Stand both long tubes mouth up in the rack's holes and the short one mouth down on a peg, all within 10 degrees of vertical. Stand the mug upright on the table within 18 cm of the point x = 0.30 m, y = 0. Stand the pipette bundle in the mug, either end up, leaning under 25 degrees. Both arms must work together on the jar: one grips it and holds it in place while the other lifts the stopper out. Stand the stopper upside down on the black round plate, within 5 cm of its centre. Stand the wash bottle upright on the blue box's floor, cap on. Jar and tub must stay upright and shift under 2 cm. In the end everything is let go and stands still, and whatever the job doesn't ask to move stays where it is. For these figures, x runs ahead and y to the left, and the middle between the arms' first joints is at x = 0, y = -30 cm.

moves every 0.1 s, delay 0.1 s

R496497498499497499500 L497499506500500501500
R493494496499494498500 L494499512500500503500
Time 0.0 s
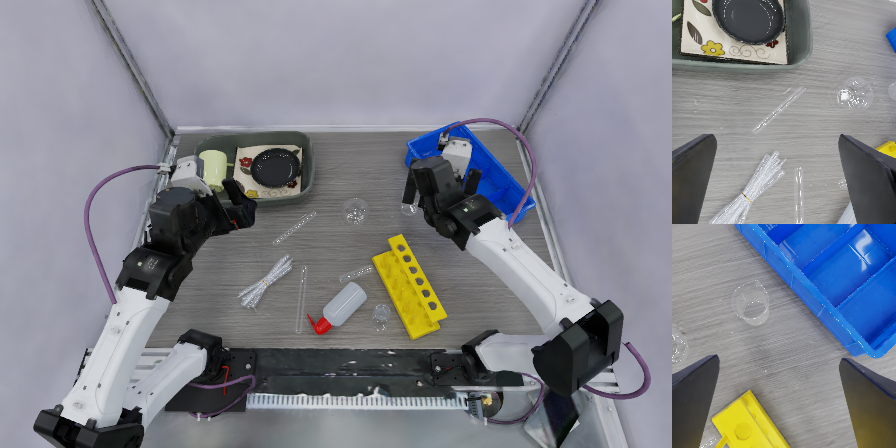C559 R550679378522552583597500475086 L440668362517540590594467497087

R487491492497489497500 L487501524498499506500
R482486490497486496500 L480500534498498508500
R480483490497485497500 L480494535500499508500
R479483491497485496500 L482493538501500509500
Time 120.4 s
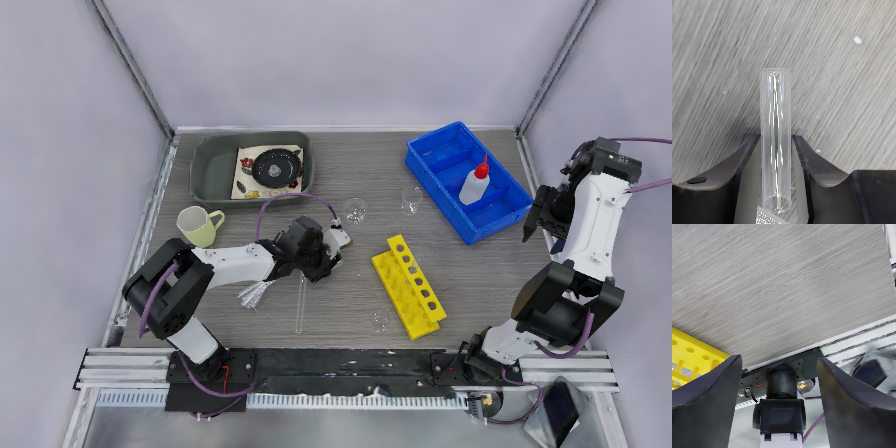C559 R604688348507599514588501452054 L488735354556576532549500413020

L497503498
L497503498
L498502498
L498502498
L498502498
L498502498
L498502498498500502524
L498502498498500502524
L498502498498500502523
L501502495
L501502494497501501500
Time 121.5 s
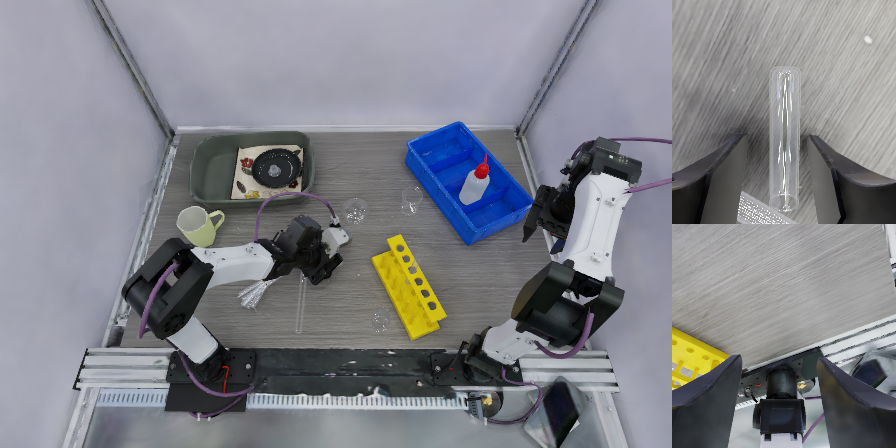C559 R604688348507599514588501452054 L487735355555576533551501414043

L501502494497501501500
L501502495
L498495494
L496487494499501500500
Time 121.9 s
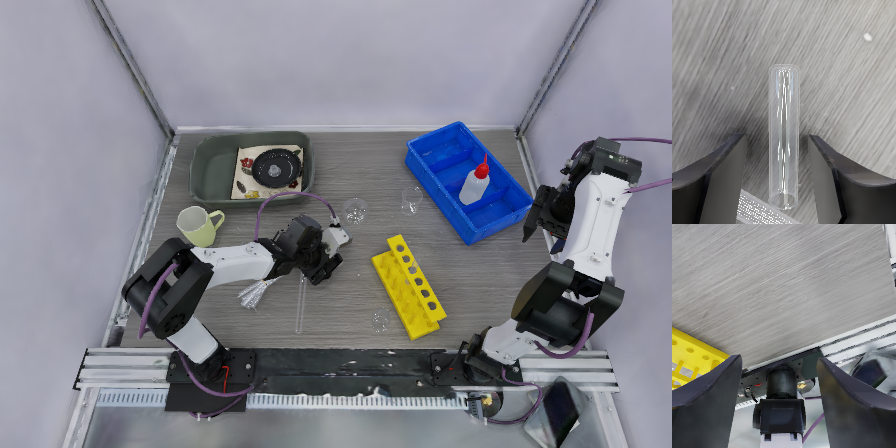C559 R604688348507599514588501452054 L487735355555577533551501414043

L491469493501501499500
L488450493503501497500
L492442500503500498500
L501437511504500498500
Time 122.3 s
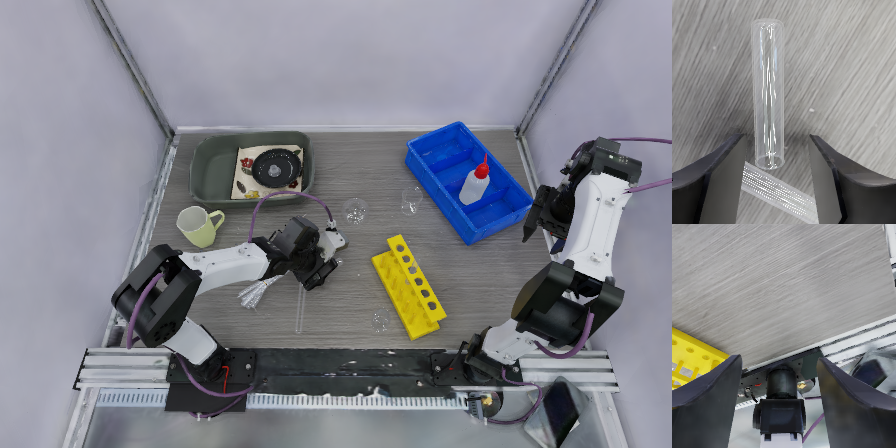C559 R604688348507599514588501452054 L482732349550582526550497413044

L513448523501499503500
L518463526496498509500
L520480525493498515500
L519490521491498519500
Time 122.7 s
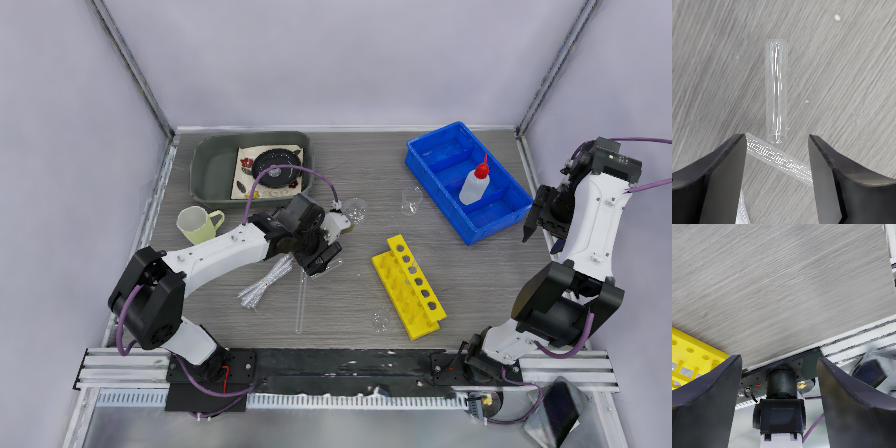C559 R604688348507599514588501452054 L485719353545587522550496414044

L516495515490499520500
L515495513491499521500
L511498511491498521500
L508501507492498521500
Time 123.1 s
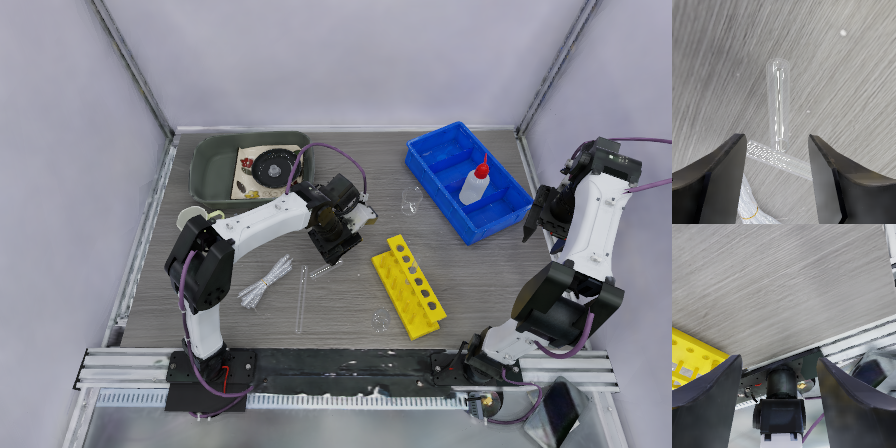C559 R604688348507599514588501452054 L491720357524597507549495413044

L503499504495498516500
L501497503498498513500
L502495505500498510500
L507494509501499508500
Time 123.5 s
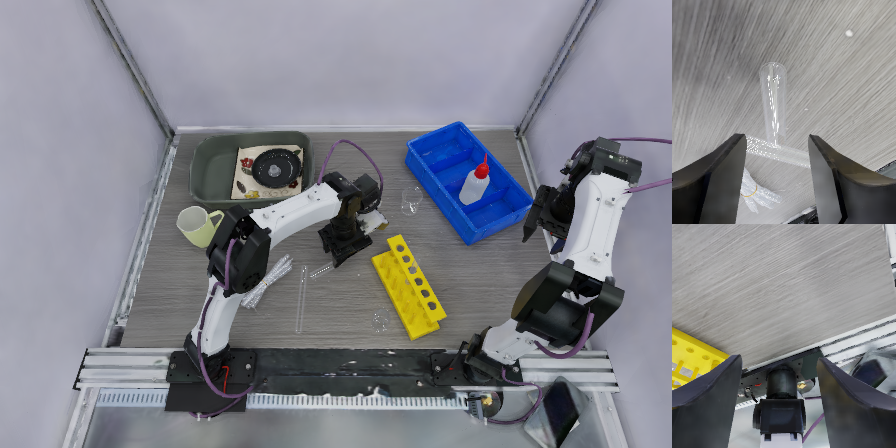C559 R604688348507599514588501452054 L492724356504600496549495413044

L509497510502499507500
L508499509502499506500
L508498508503499505500
L509496509504499502500
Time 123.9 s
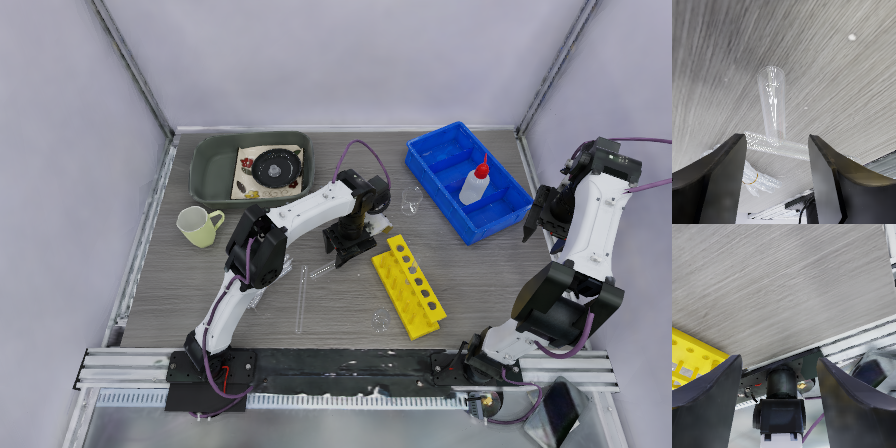C559 R604688348507599514588501452054 L493725356494599491549496413044

L509494510506499499500
L507493510506499498500
L507492511507498497500
L508492512507498496500
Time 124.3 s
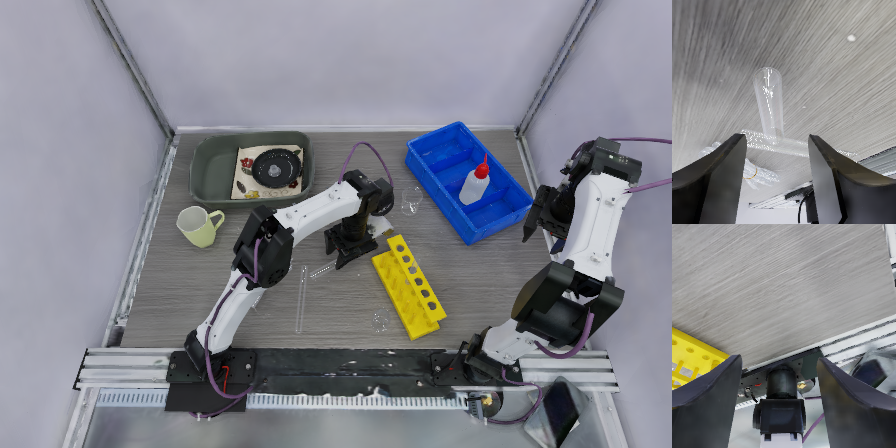C559 R604688348507599514588501452054 L493726356490599489548496413044

L509493513508498496500
L509494512507499496500
L508495510506499496500
L507496507505499496500
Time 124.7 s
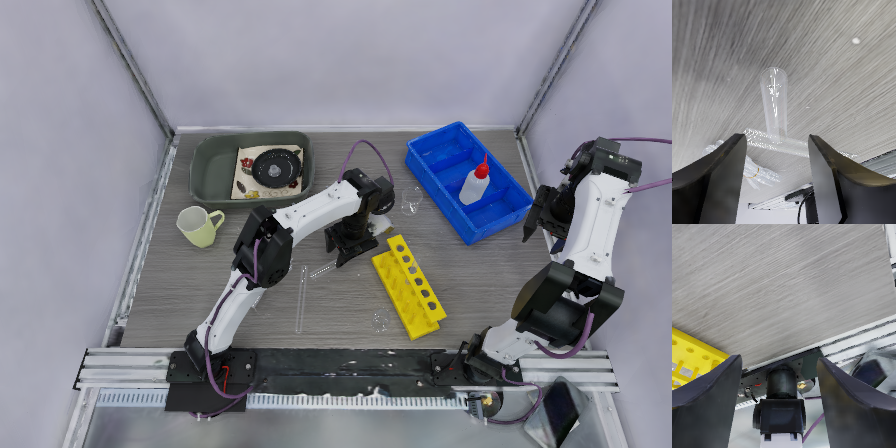C559 R604688348507599514588501452054 L493725357490599492549498413044

L505496504503500497500
L503496502
L501496500
L500495499
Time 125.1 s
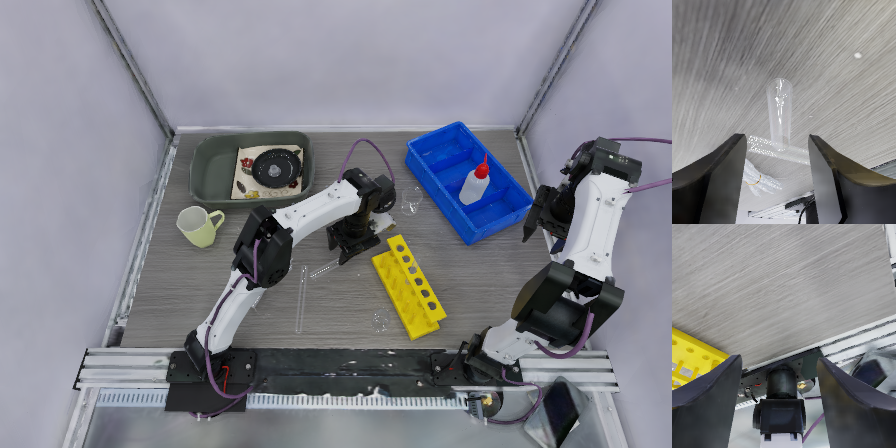C559 R604688348507599514588501452054 L495726359492600495550500413044

L500495499
L500495499
L500496499
L500496500
L500498500
hold
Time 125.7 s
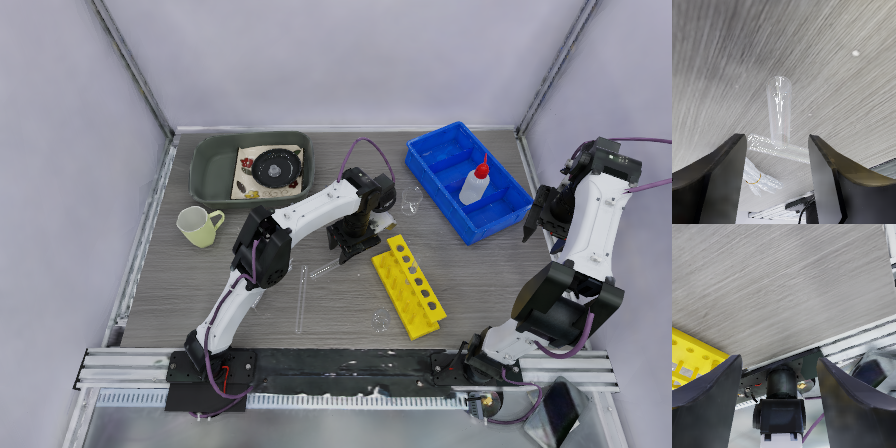C559 R604688348507599514588501452054 L495725359493600496550500413044

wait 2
L498504498498500502500
L496507497497500505500
L493516495494500509500
L491525493492500514500
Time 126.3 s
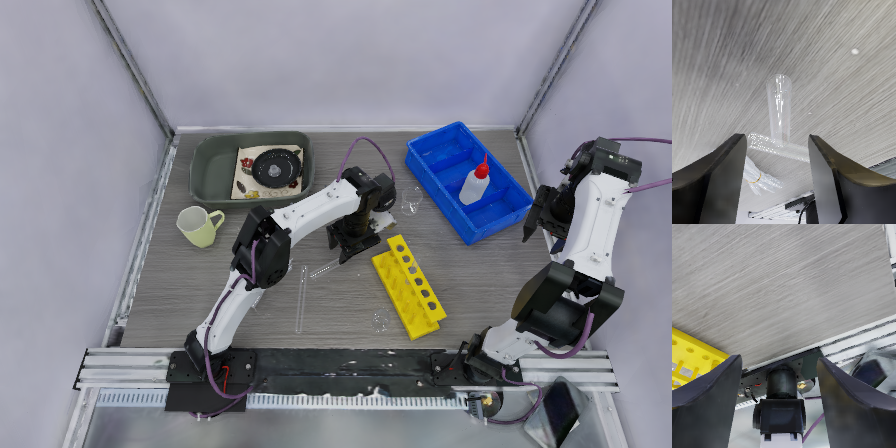C559 R604688348507599514588501452054 L495724359493600496550500413044

L489538492490500516500
L488548491489500517500
L487545490491499514500
L489536493494499510500
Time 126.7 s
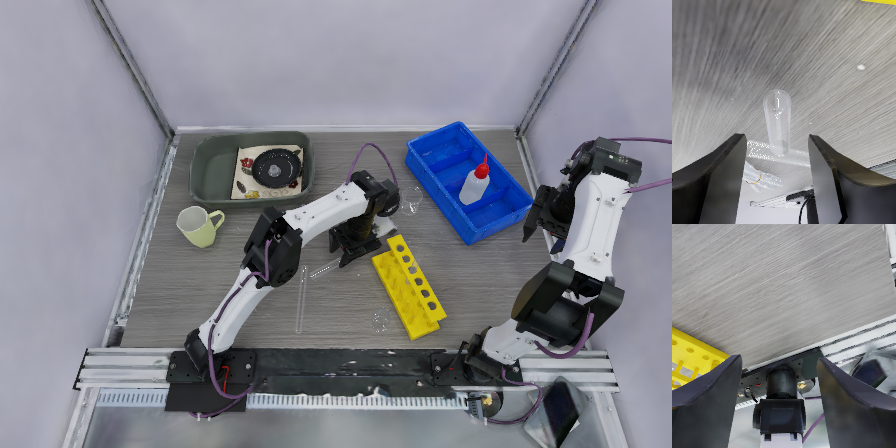C559 R604688348507599514588501452054 L495730358485598491549499413044

L491527494496499508500
L491525494497499507500
L490525493496499507500
L490524493496499507500
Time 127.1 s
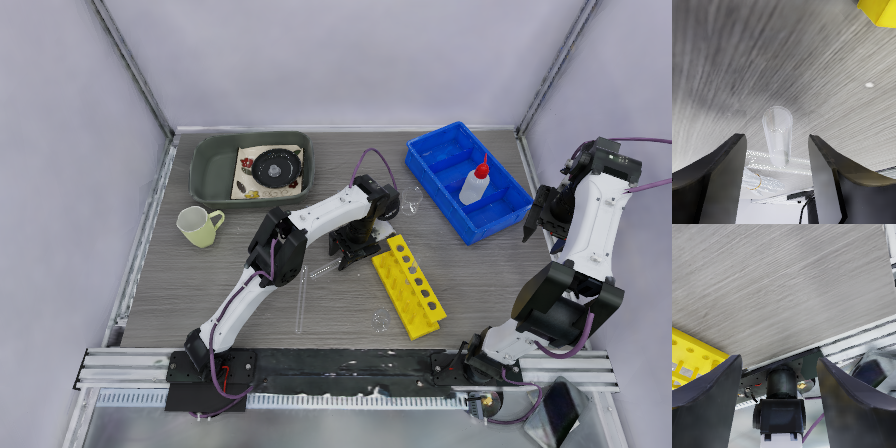C559 R604688348507599514588501452054 L494733358482598490549500413044

L492521494496499506500
L492520495497499506500
L492520494496499506460
L492520494496499506460
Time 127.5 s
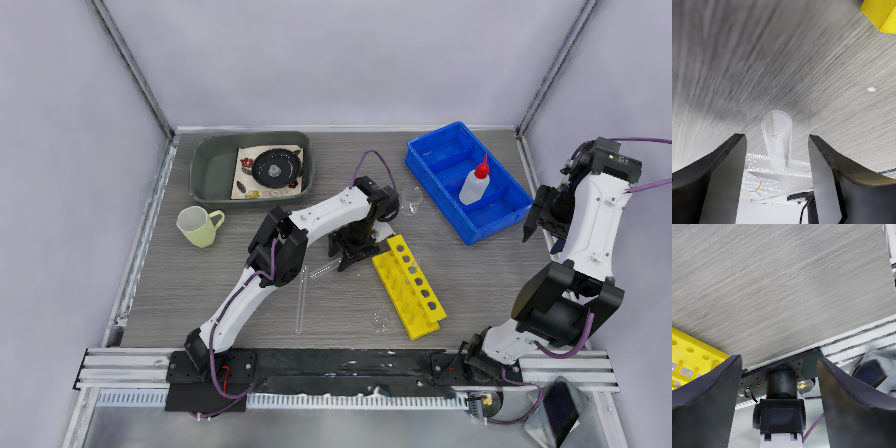C559 R604688348507599514588501452054 L494734358482598490549500413037

L492518494496499506470
L493517495497499505481
L494517495497499505481
L494517495497499505481
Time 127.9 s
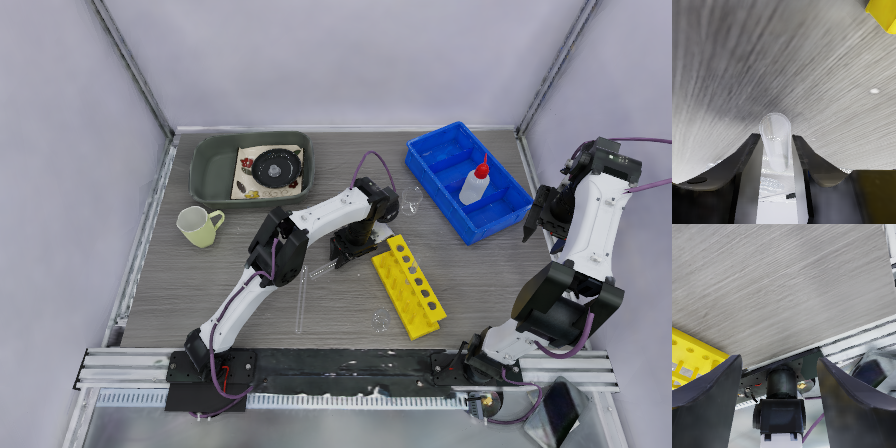C559 R604688348507599514588501452054 L493734358481598489549500413020

L494517495497499504490
L494517496496499504490
L493511494496500504490
L493505493496500504490
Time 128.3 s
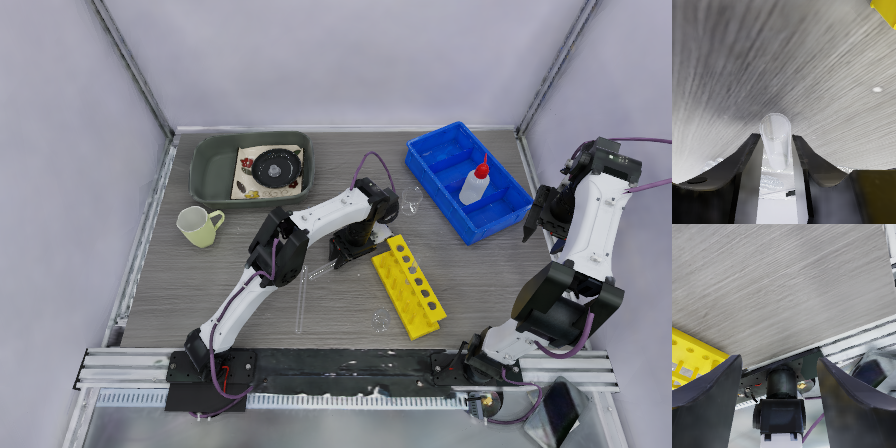C559 R604688348507599514588501452054 L493734357479597489549501413020

L492494492496500504490
L490483491496499504490
L490478491497499503490
L492475493
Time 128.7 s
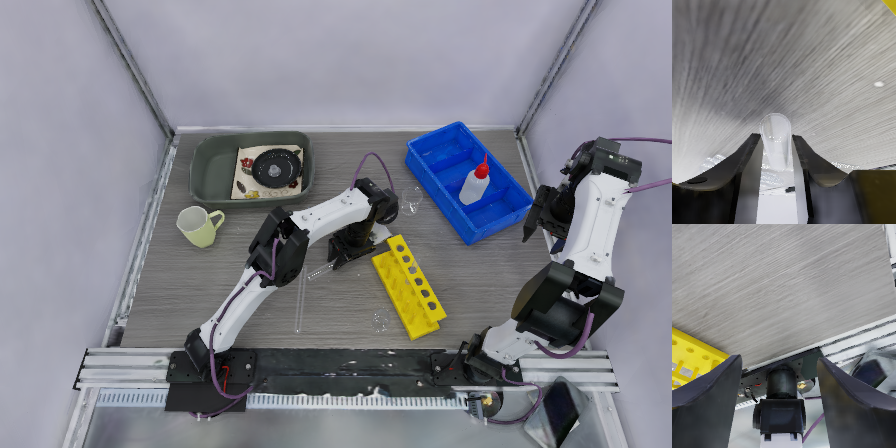C559 R604688348507599514588501452054 L491734356477597488549500413020

L496477496
L498479498
L500480499
L501481500
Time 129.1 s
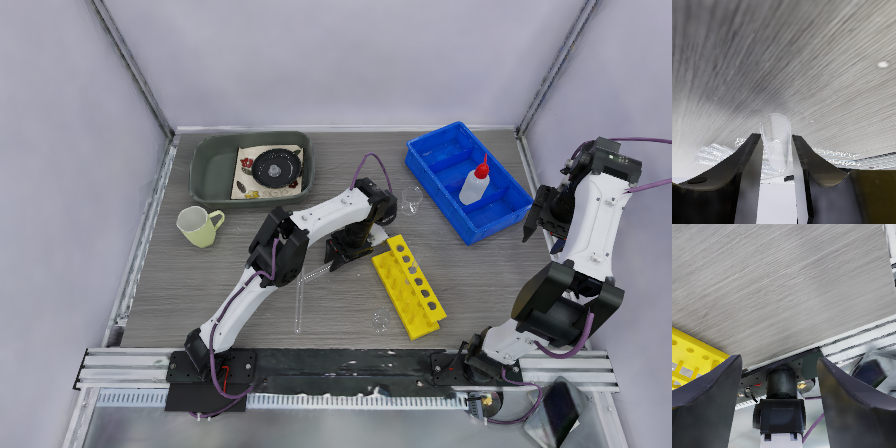C559 R604688348507599514588501452054 L490733355474596485549500413020

L501481500502500497490
L501481500502500497490
L501482501502500497490
L501483501502500497490
L502488501
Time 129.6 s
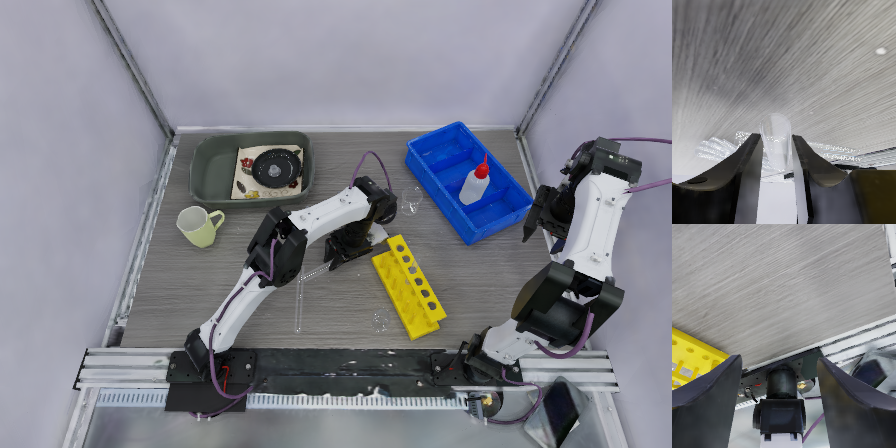C559 R604688348507599514588501452054 L489730355475596486550500413020

L501495501
hold
L500504500
L500504500
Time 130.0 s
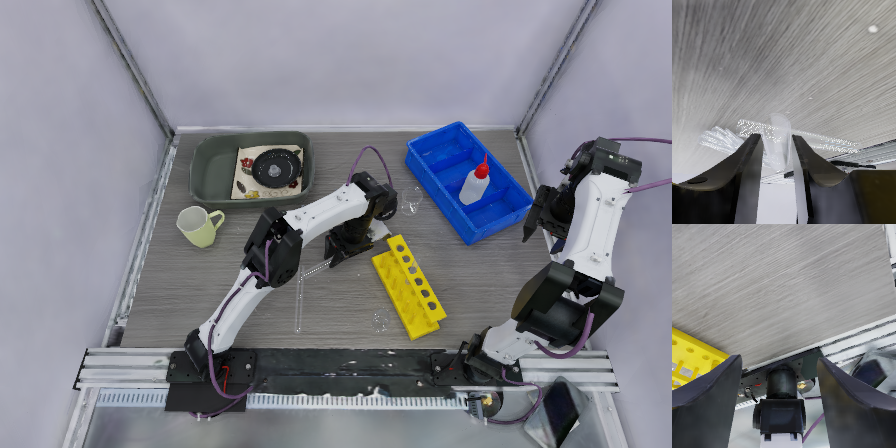C559 R604688348507599514588501452054 L490727355477597487550500413020

L500504500
L500504500
L501504500
L500504500
L500504500
L500504500
L500504500
L502497500500500499490
L503490501502500497490
L509479503506501491490
L514469505509501484490
L520464505512502478490
L524463504514502473490
L527470503514503472490
L529477504514504472490
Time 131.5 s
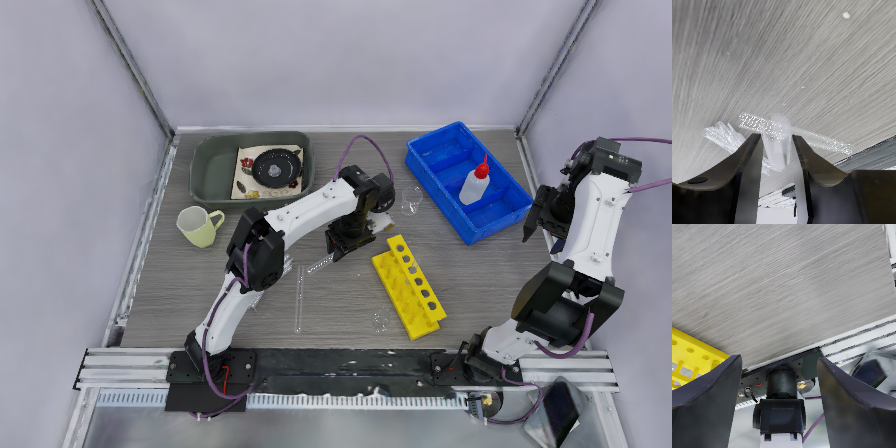C559 R604688348507599514588501452054 L493718355494600497550500413020

L532481505514505472490
L534482506515505471490
L535479507515505470490
L536475508516505469490
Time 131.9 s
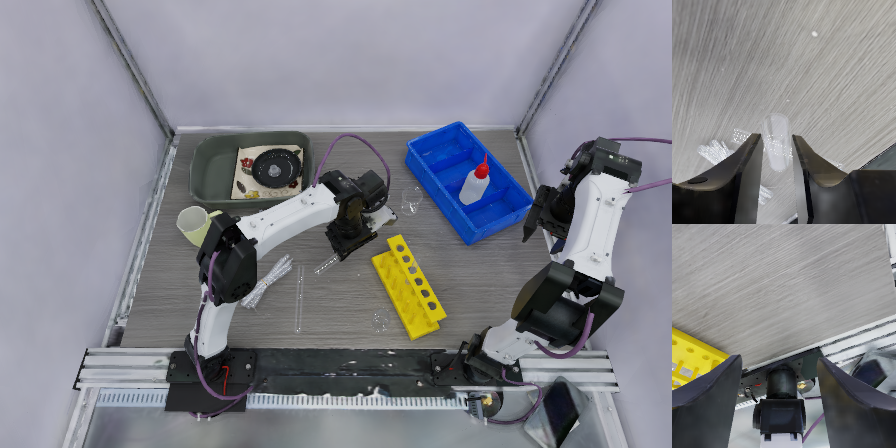C559 R604688348507599514588501452054 L498713354515599506548498412020

L538472509517506468490
L538472509517506468490
L538471509517506467490
L539469509517505467490
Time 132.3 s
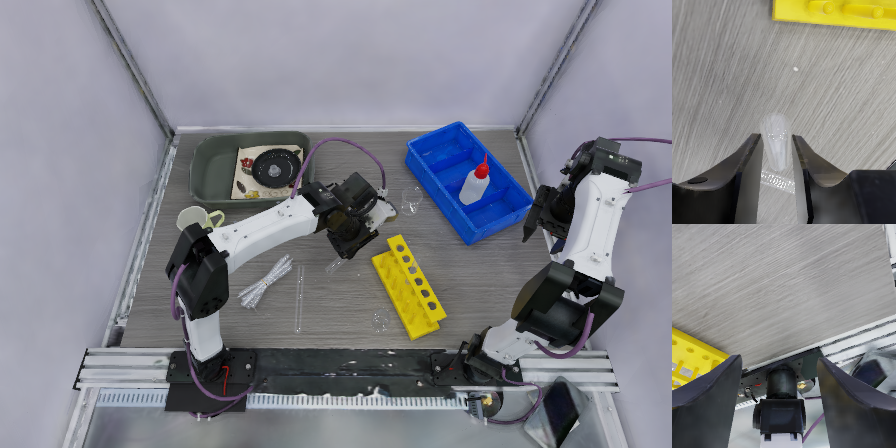C559 R604688348507599514588501452054 L503709353539591516545497411020

L539468509517505467490
L539465509518505466490
L539464508517505466490
L538463508517504466490
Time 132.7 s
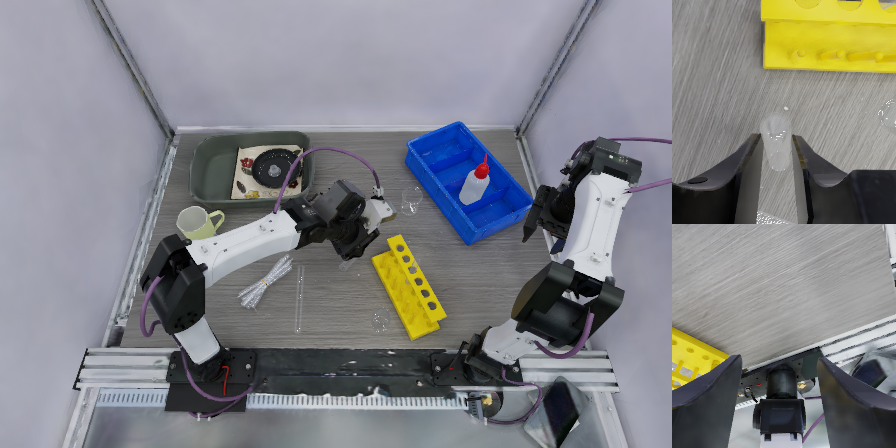C559 R604688348507599514588501452054 L509705353559577524541497409020

L539461508517504465490
L538460507517504465490
L536459505517504465490
L535457505517503465490
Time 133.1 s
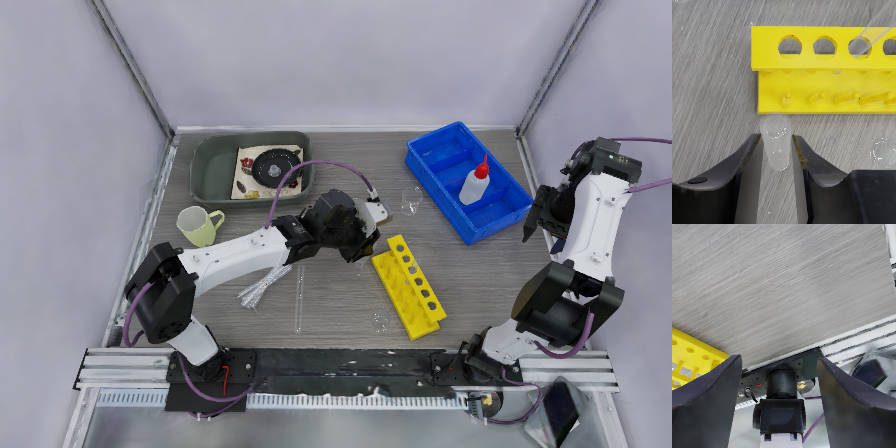C559 R604688348507599514588501452054 L516702354576558529538497407020

L529464504515503470490
L524469503513502475490
L518474503510502479490
L514478503508502484490
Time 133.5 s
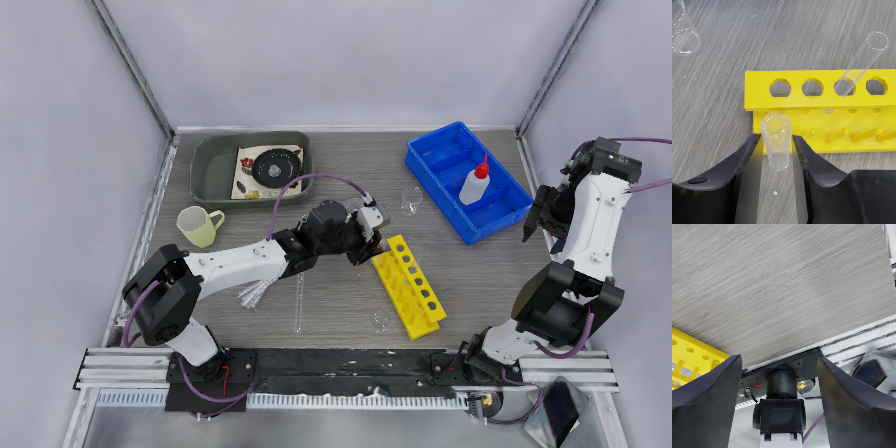C559 R604688348507599514588501452054 L521700354586540532536498407020

L511484502506502487490
L509489501505501490490
L507495501504501492490
L506498501503501494490
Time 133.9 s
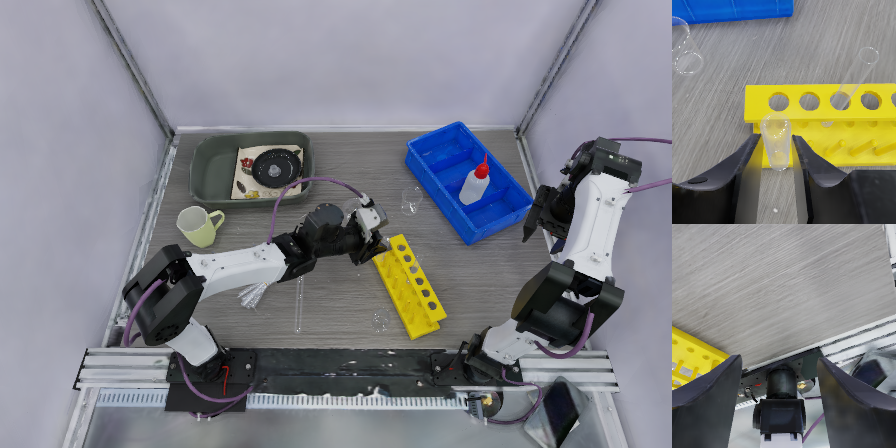C559 R604688348507599514588501452054 L522698354588534533535499406020

L507497501503501494490
L507497501502501494490
L506497501502501495490
L506496500502501495490
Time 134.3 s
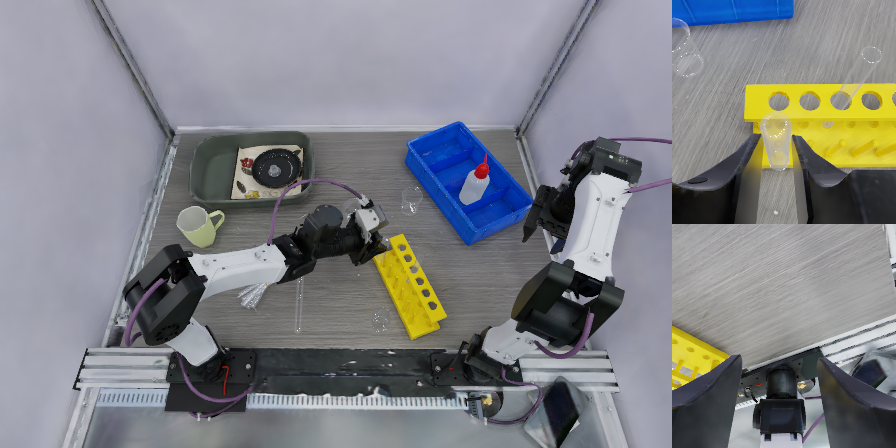C559 R604688348507599514588501452054 L523699354589533533535499406020

L506496500502501495490
L506496501502501495490
L506496501502501495490
L505495501502501496490
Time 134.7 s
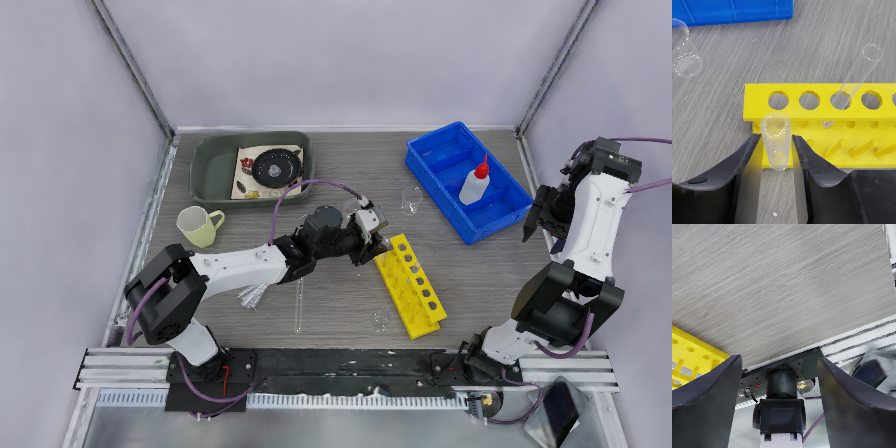C559 R604688348507599514588501452054 L523699354589532533535499406020

L504493501502500496490
L503492501502500497490
L501495501
L500498501
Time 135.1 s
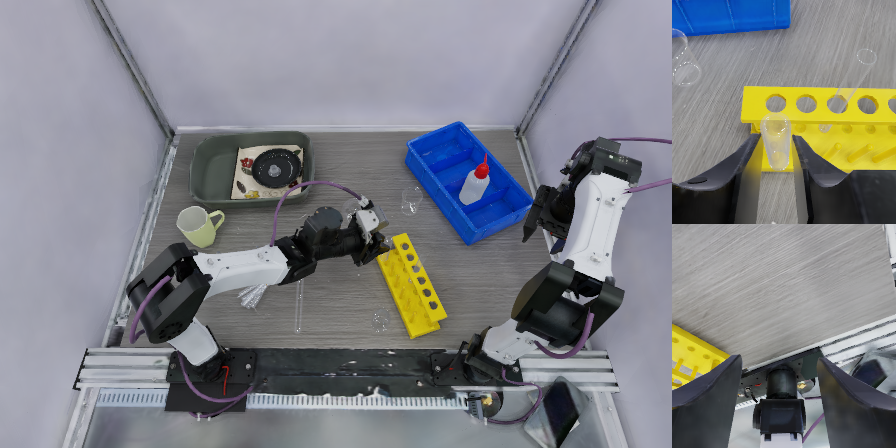C559 R604688348507599514588501452054 L524698354590528532534499406020

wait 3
L501495502
L504490504
L507490506
L510490508
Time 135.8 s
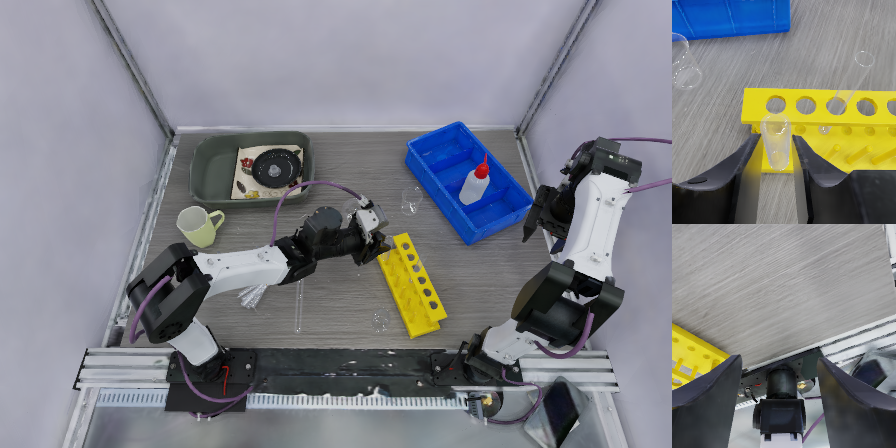C559 R604688348507599514588501452054 L525697354590528532534499406020

L510491508501500500490
L508497506
L505502504
L504504503
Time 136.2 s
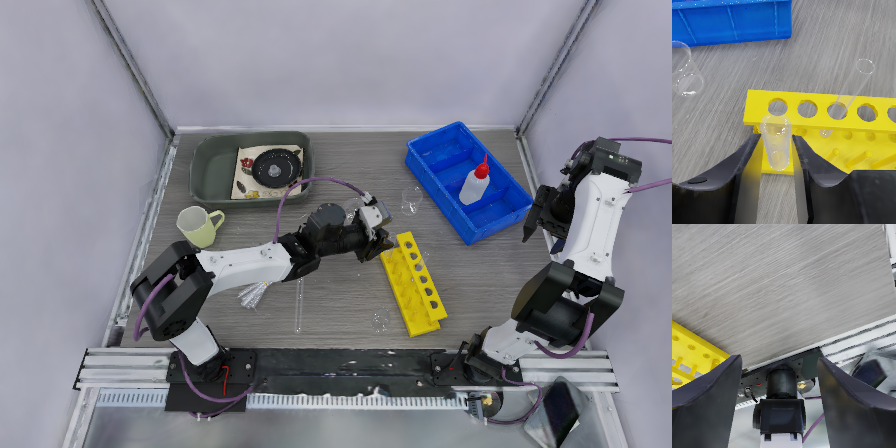C559 R604688348507599514588501452054 L526697355591527532534499406020

L503503503500500500490
L503499502
L503498502
L502498502
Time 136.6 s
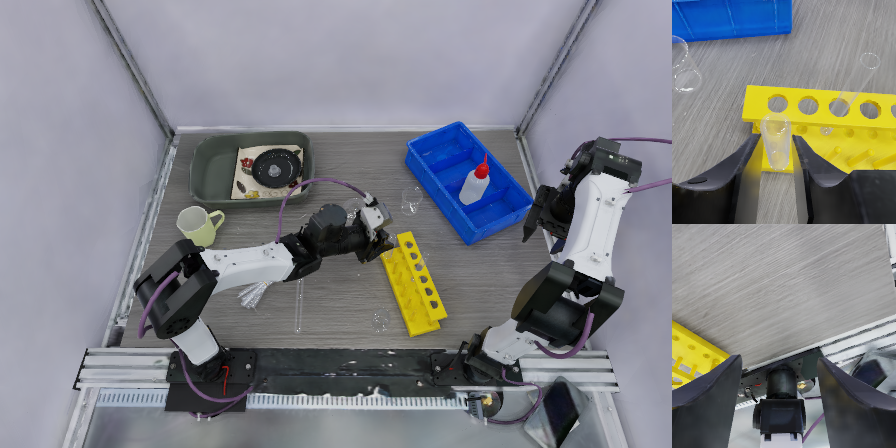C559 R604688348507599514588501452054 L527698356590528532534499406020

L502498502
L502498502
L502498502
L502498502
L502497502
L502497501
L502496501
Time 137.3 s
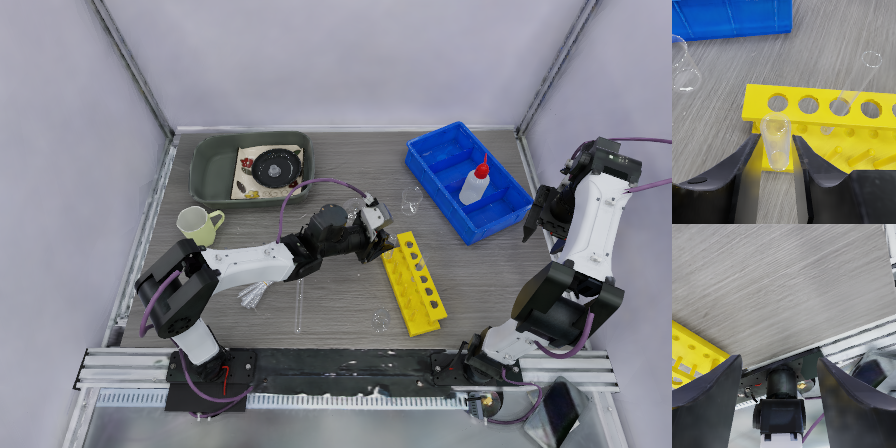C559 R604688348507599514588501452054 L527699356590529532534499406020

L502495501
L501495501
L501496501
L501497501
L501498501
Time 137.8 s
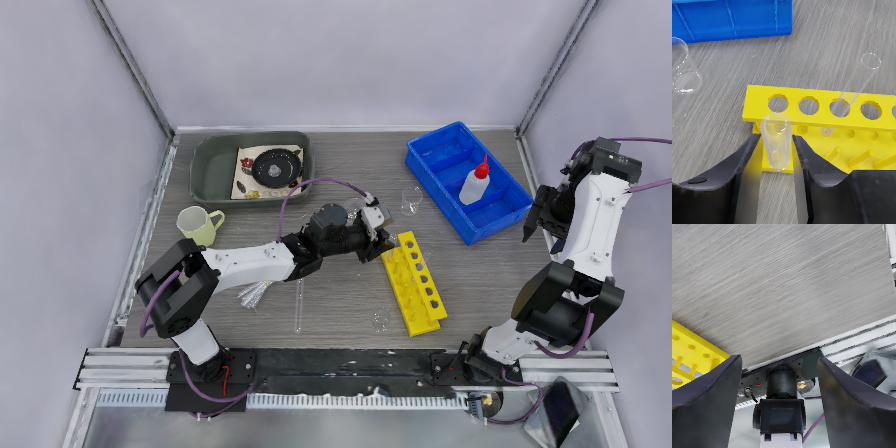C559 R604688348507599514588501452054 L527698356590528532534499406020

hold
hold
hold
hold
